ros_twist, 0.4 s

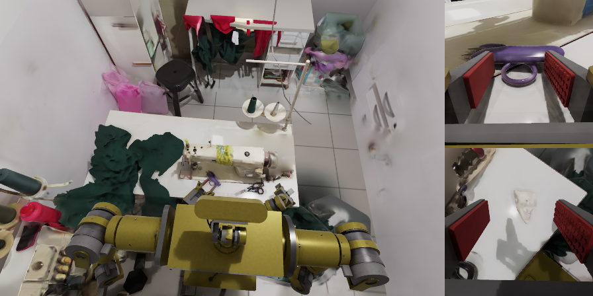R 291 -323 75, 35 -32 -88, -77 -63 -8, 64. L 333 95 19, 78 -52 -36, -55 -83 0, 51. Camera -40 21 1326, 42 2 -91, 8 -100 1

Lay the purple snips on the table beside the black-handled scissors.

right_twist: {linear: {x: 0.000, y: 0.000, z: 0.000}, angular: {x: 0.00, y: 0.00, z: 0.00}}
right_gripper: {position: 0.066}
left_twist: {linear: {x: 0.001, y: -0.002, z: 0.001}, angular: {x: 0.01, y: -0.01, z: 0.01}}
left_gripper: {position: 0.045}
